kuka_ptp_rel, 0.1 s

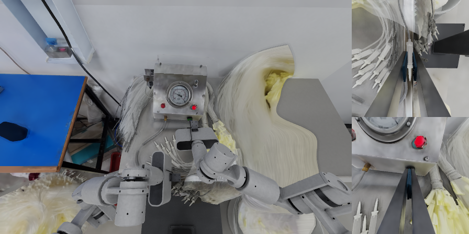R joints -16 103 23 -64 17 81 62, 623 -24 81, 78 6 -62, 8 -100 1, 0. L joints -142 -102 149 -100 -51 113 1, 370 60 54, 1 -26 -97, -100 -1 -1, 8. Torso joints 85. Base. Camera 343 42 715, 44 1 -90, 2 -100 0

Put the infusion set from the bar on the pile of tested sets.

R: PTP_REL {A1 0.49, A2 -0.02, A3 0.41, A4 0.29, A5 0.33, A6 0.01, A7 -0.50}
L: PTP_REL {A1 -0.25, A2 -0.40, A3 0.00, A4 -0.58, A5 -0.38, A6 0.59, A7 -0.93}
L: GRIP(3.5)
